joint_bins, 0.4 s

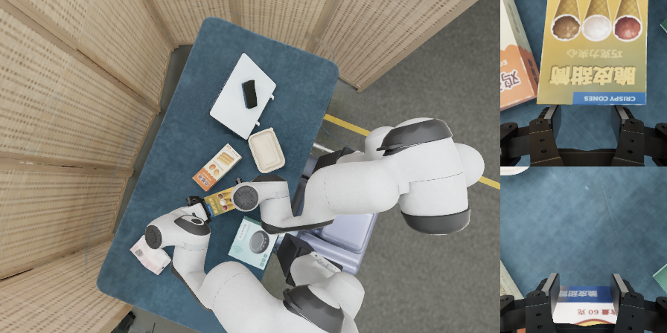R joints 49 9 -12 -141 6 153 122, 399 46 110, 3 4 -100, -71 70 0, 45. L joints -7 19 3 -123 -20 130 96, 518 166 110, -19 -24 -95, -76 65 -1, 45. Camera 401 -17 1098, 2 -5 -100, -91 -41 0

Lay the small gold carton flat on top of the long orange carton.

109 136 127 143 134 120 80 135 124 138 126 145 122 128 103 135
